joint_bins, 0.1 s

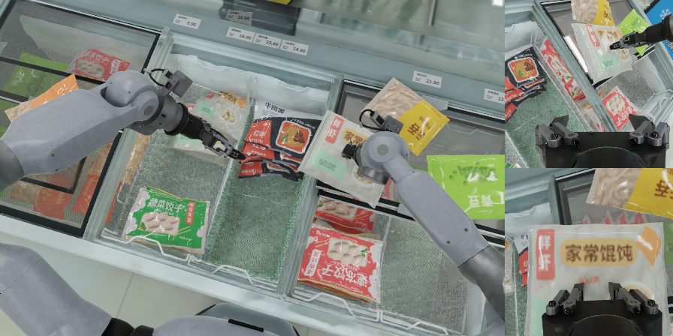R joints -155 -47 117 90 154 -25 62, 600 -163 146, 34 7 -94, -19 -97 -14, 36. L joints -76 -41 121 -97 -121 41 29, 489 130 282, 11 -65 -75, -55 -66 50, 90. Camera 101 -14 1254, 34 9 -94, 25 -97 0

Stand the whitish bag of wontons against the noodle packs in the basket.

125 138 129 141 104 119 104 0 128 128 128 128 128 128 128 255
